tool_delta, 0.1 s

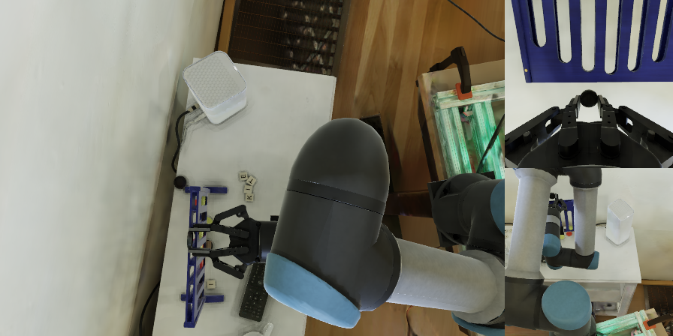R -93 809 -76, -100 -1 3, -3 0 -100, 29. Camera 1088, 0 100 7, 100 0 0

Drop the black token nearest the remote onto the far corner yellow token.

R502500501500500500472
